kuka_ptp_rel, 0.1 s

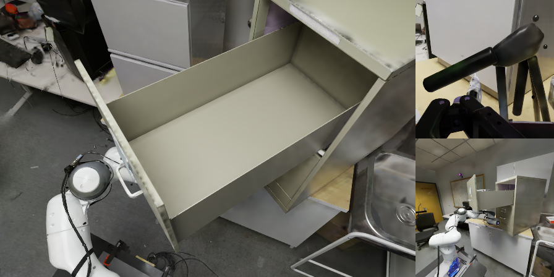R joints -139 -70 98 -114 148 62 67, 716 -38 178, 62 78 -11, 78 -62 3, 76. Camera 114 -339 1104, 50 23 -83, 44 -90 1

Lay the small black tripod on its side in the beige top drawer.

PTP_REL {A1 0.04, A2 0.13, A3 0.07, A4 0.06, A5 -0.10, A6 0.16, A7 -0.06}
GRIP(76.5)
